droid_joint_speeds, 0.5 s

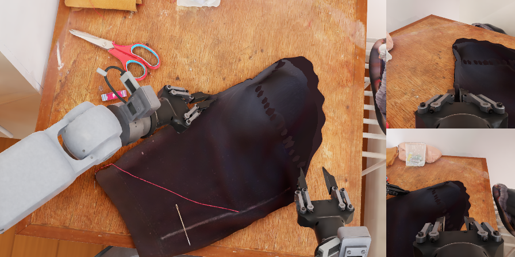R joints -106 40 15 122 39 -7 20, 317 -236 102, 78 14 -61, 18 -98 1, 39. L joints 48 -61 21 -85 -21 20 11, 454 -38 17, 45 -64 -62, -81 -58 1, 10. Camera 137 -43 1118, 22 3 -97, 13 -99 0

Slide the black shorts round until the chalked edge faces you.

[0.00, 0.00, 0.00, 0.00, 0.00, 0.00, 0.00, 0.55, -0.49, -0.04, 0.28, 0.48, 0.15, -0.39, 0.84, 1.00]
